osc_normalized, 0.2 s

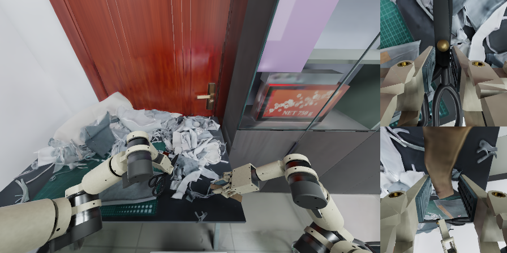R 388 -122 119, 17 56 -81, -95 30 0, 31. L 464 105 122, 28 -12 -95, -39 -92 0, 18. Base. Camera 121 -2 674, 77 0 -63, 0 -100 1

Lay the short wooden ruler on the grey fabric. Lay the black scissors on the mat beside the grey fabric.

[-0.036, 0.075, 0.072, 0.001, 0.000, -0.108, 0.76, -0.068, -0.021, 0.072, 0.000, -0.001, -0.121, 0.94, 0.000, 0.000, 0.000]
